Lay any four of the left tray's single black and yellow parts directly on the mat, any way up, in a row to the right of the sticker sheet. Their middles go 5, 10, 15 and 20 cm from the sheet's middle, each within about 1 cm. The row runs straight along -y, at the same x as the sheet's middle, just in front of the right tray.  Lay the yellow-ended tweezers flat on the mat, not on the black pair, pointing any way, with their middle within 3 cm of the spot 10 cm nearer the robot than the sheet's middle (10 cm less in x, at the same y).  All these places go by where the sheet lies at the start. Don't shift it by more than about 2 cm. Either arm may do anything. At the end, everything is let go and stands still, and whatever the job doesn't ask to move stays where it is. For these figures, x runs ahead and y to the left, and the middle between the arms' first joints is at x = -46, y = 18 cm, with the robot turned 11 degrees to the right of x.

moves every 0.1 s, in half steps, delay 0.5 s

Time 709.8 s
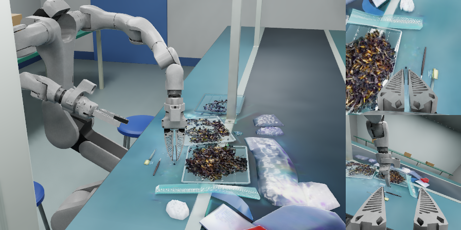C521 R456656628591534476487469406119e306621691 L506698635500594466400498494014e464577724

L499498496
L497498497
hold
hold
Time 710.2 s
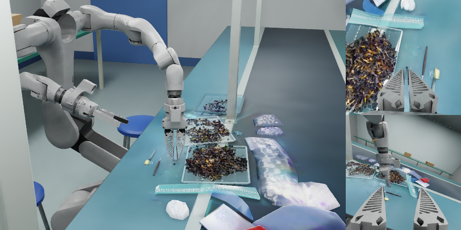C521 R456656628591534476487469406119e306621691 L507699636501594467400499494014e465577725

hold
hold
hold
L502482501500496500500
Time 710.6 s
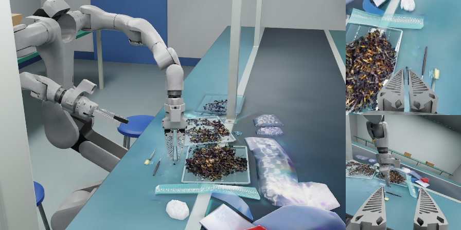C521 R456656628591534476487469406119e306621691 L506699635500594466400498494014e465577725

L502466501500490500500
L513448526501480502500
L524438552502472501500
L538448583502468499500
L542464598502468501500
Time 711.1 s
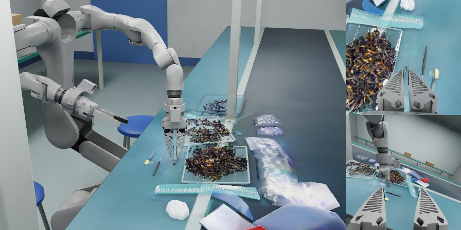C521 R456656628591534476487469406119e306621691 L507698636501594467400498494014e466576727

L546476612505468503500
L545478610503468503500
L546482612502466501500
L547488616502466501500e510482586
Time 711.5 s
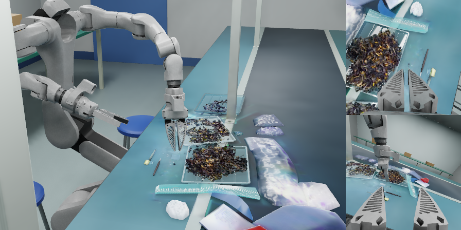C521 R456656628591534476487469406119e306621691 L511687644507594467403498476014e471572737

L546498618503464503500e504478580
L563488614500462500500
L559504615500462500500
L553516616502462499500
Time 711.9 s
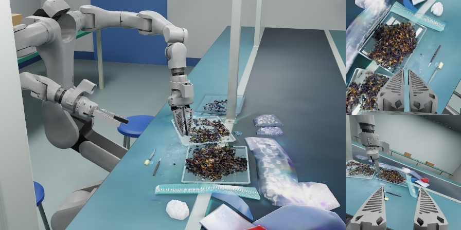C521 R456656628591534476487469406119e306621691 L520681666513595471411498454014e477571756

L546526614502464501500
L546532612501464502500
L542536605501468502500
L538536596501472502500
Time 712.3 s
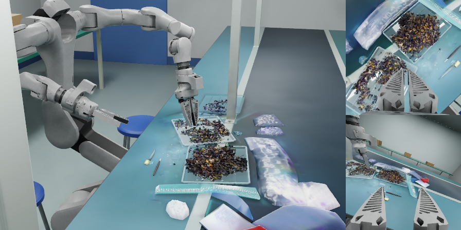C521 R456656628591534476487469406119e306621691 L530682690518596477426498433014e478570772

L525534564501478502500
L514532536501484502500
L503520512501494502500
L501508504
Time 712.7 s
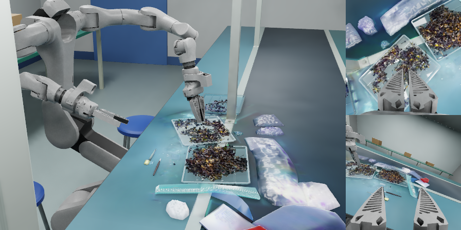C521 R456656628591534476487469406119e306621691 L540687713523596483444499417014e477572783

hold
hold
hold
L498508501
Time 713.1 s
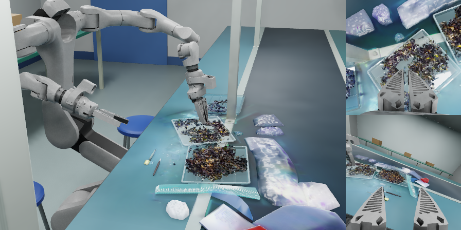C521 R456656628591534476487469406119e306621691 L544693722523596487453499412014e476574787

L496516501
L498518501
L498516499
L499512498
L499512498
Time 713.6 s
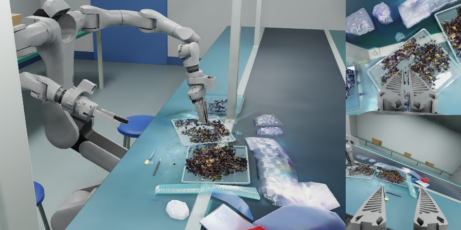C521 R456656628591534476487469406119e306621691 L544694722523596487453499412014e476575787

L501510498
L502508499
L502506499
L502506499
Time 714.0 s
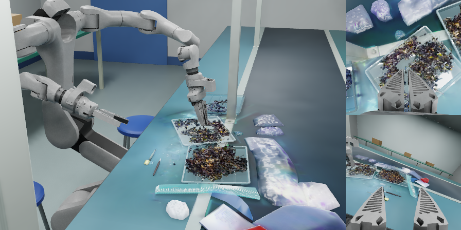C521 R456656628591534476487469406119e306621691 L543696723523596487453499412014e476576786

L501504498
hold
hold
hold
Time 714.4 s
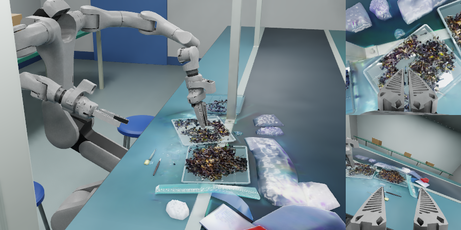C521 R456656628591534476487469406119e306621691 L543698723523596487453499412014e476577786

hold
L500502500
L500504500
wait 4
L500500500498498501485
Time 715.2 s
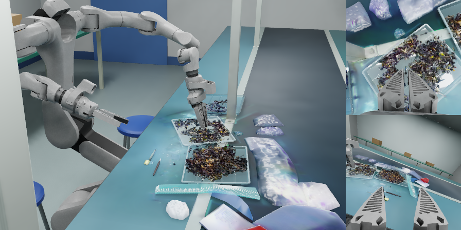C521 R456656628591534476487469406119e306621691 L543699722523596487453499412014e476577786

L500500500498498501485
L498500499500500500495
L498498499500500500495
L498468499500500500495
L500438500
L506450500
L506478500
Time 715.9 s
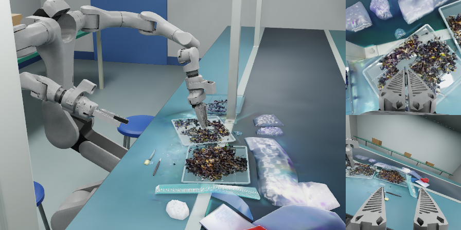C521 R456656628591534476487469406119e306621691 L544699723523596487453499412006e476577786

L500494500
L500496500
hold
hold
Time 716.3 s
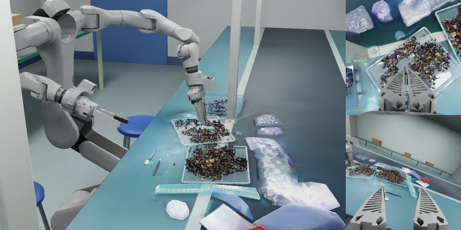C521 R456656628591534476487469406119e306621691 L543692722523596486454499411006e476575787

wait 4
L493494483498502501495
L485490465498506499495
L473482429497510497495
L463476400497514497495
L456472379497516497495
L454472372497516497495
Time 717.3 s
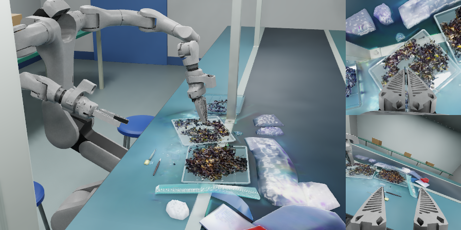C521 R456656628591534476487469406119e306621691 L542691721523596486452499412006e476574786

L453476368495518495495
L451482368495518495495
L449490371497518497495
L449494369497518497495
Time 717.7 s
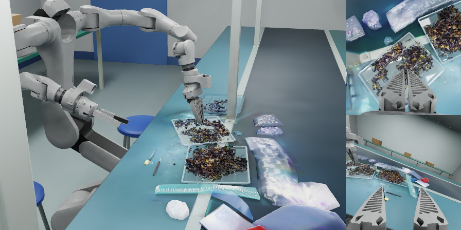C521 R456656628591534476487469406119e306621691 L534686701523596482444498417006e477573779

L450502366495520495495
L451512368495522495495
L448526371495522495495
L446532372497522495495
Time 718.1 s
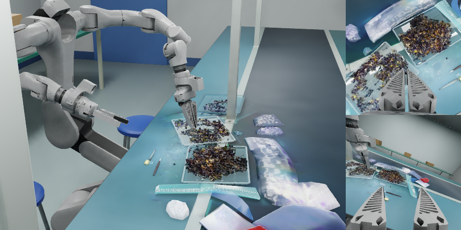C521 R456656628591534476487469406119e306621691 L526683678523595477436498424006e478572767

L444538374497518497495
L445538378498516499495
L457542408498514499495
L466542434498512499495
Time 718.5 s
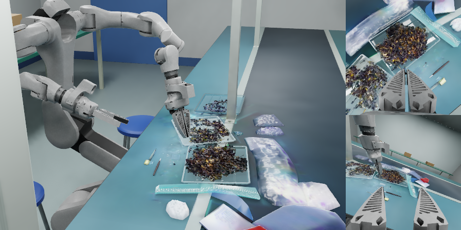C521 R456656628591534476487469406119e306621691 L517684652523593471425498434006e475574748

L483534467499506498495
L493526487
L501522498
L501522498
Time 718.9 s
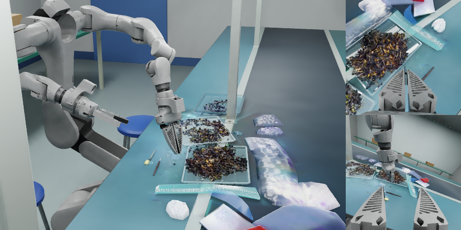C521 R456656628591534476487469406119e306621691 L507691629521592466418498443006e468578730

L501514498
L499508498e503512503
L502504499500500500514e503510505
L502508506500500500511
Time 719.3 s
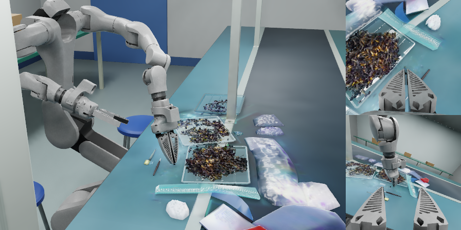C521 R456656628591534476487469406119e306621691 L505697625521592466417498445006e464580723

L503506503500500500509
L504502501
hold
hold
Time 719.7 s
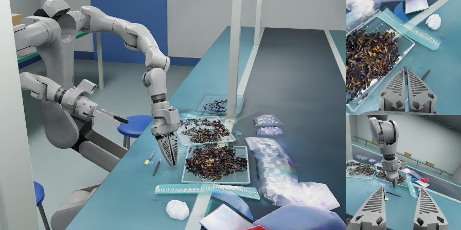C521 R456656628591534476487469406119e306621691 L505698625521591465417498445007e463582723

hold
hold
hold
hold
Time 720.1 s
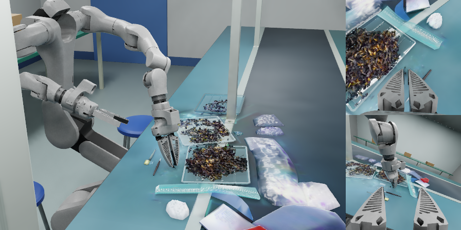C521 R456656628591534476487469406119e306621691 L506698625521591465417498445015e463583723

hold
L501482502500502500500
L501464504502504499500
L514446536504508501500
L526436566504512501500
L540444597504512501500
L547458616504512501500
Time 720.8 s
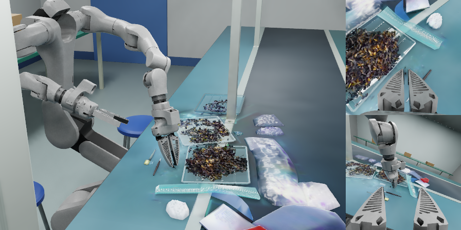C521 R456656628591534476487469406119e306621691 L505698625520592465416498446015e465581725

L553466625504512501500
L552468627504510501500
L550476627506510500500
L550482627506512500500
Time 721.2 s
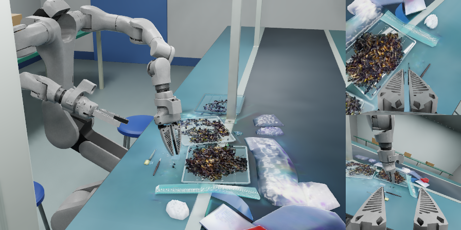C521 R456656628591534476487469406119e306621691 L509686639516593466411498454015e471574737

L550492627504512501500
L549496626504512501500
L548506622504510501500
L547510618502510499500
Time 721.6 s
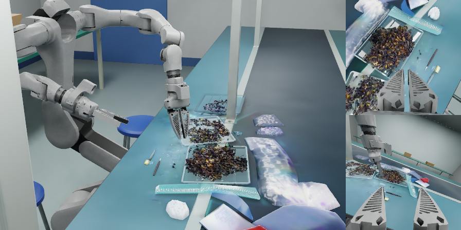C521 R456656628591534476487469406119e306621691 L517682661512594468408499461015e476568754

L547518616502512501500
L546520614502512501500
L546520604502510499500
L542522597502508499500
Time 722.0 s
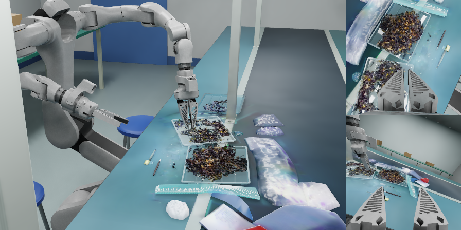C521 R456656628591534476487469406119e306621691 L526683687508596472405499470015e477564770

L529524563500506500500
L519524534e502522514
L507516513
L499510504
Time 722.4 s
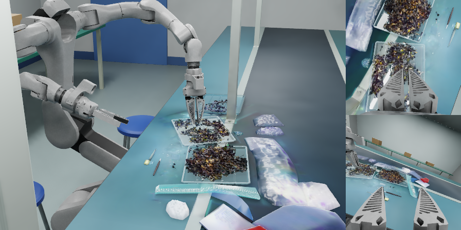C521 R456656628591534476487469406119e306621691 L534689711504597474402499479015e476563779

hold
hold
hold
hold
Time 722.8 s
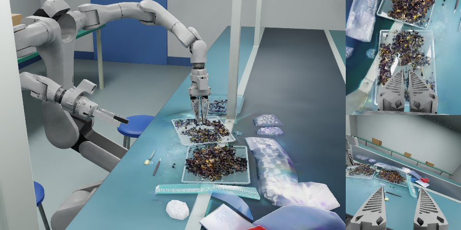C521 R456656628591534476487469406119e306621691 L538693720504597474402499481015e476565783

hold
L499506498500502500500
L497514497
L495518497
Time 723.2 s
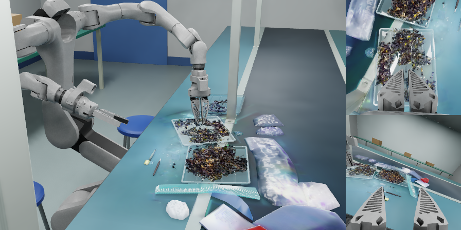C521 R456656628591534476487469406119e306621691 L538694720504597474402499481015e476566783

L498516499
L500514500
L500512500
L500510500
L500508500
L502508499
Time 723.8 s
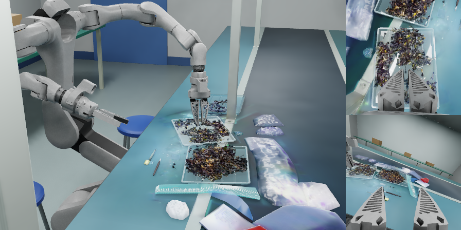C521 R456656628591534476487469406119e306621691 L538696720503597474402498482015e476567783

L502508499
L502504499
hold
hold
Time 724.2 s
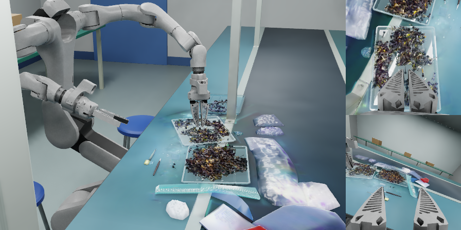C521 R456656628591534476487469406119e306621691 L537698720503596474402498482015e476568783

hold
L501504502
L501506502
L500504500
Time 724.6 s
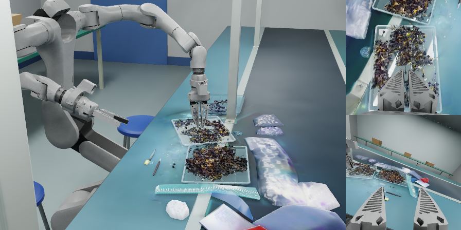C521 R456656628591534476487469406119e306621691 L538699720503596474402499482015e476569782

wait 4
L499500502502500499485
L499498502502500499485
L498498501500500500495
L500498500500500500495
L500468500500500500495
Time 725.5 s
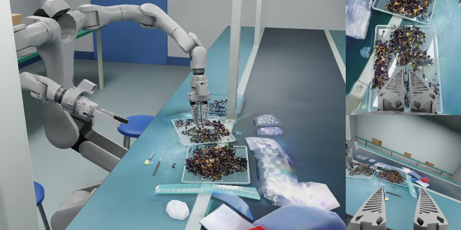C521 R456656628591534476487469406119e306621691 L538699720503597474402499482010e476569782

L500438500
L500452500
L500482500
L496496499
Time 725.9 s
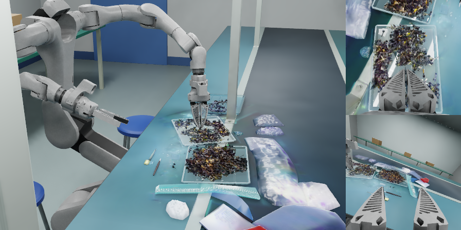C521 R456656628591534476487469406119e306621691 L538698720503597475402499482005e476567783

L496498499
L496498499
L496498499
hold
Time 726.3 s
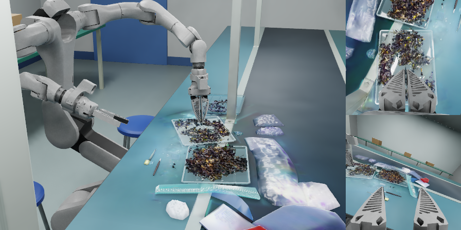C521 R456656628591534476487469406119e306621691 L538692720504597475402500483005e475565784

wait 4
L495496483
L491492465498498501495
L481484428495496497495
L471482404495494497495
L460482388496496499495
L459484383496496499495
